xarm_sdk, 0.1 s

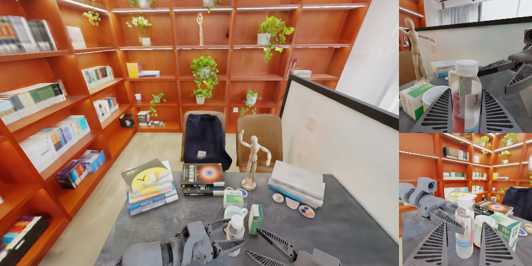R 322 -148 148, 65 74 -20, 75 -66 0, 76. L 370 -101 121, 35 -92 -18, -94 -35 0, 66. Base. Camera 49 25 716, 86 1 -50, 0 -100 -1
right.set_servo_cartesian([321.9, -148.2, 147.7, 179.7, -78.3, 49.0])
right.set_gripper_position(539)
left.set_servo_cartesian([369.5, -100.9, 121.1, -179.1, -79.7, -70.2])
left.set_gripper_position(467)
base.move(0.0, 0.0, 0.0)

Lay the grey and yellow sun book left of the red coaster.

right.set_servo_cartesian([321.7, -148.1, 147.6, 180.0, -78.2, 48.7])
right.set_gripper_position(553)
left.set_servo_cartesian([366.6, -93.3, 122.2, -178.1, -79.6, -71.2])
left.set_gripper_position(472)
base.move(-0.1, 0.0, 0.0)
